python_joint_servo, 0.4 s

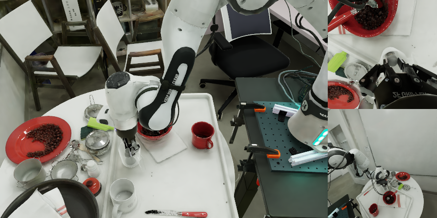R joints -11 54 11 -103 -22 155 -19, 614 15 80, 0 0 -100, -59 81 0, 32. Camera 461 573 875, 3 -70 -71, -100 -5 0
arm.servo_j([-0.184, 0.949, 0.189, -1.802, -0.391, 2.713, -0.335])
arm.gripper.move(0.032)

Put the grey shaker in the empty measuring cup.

arm.gripper.move(0.047)
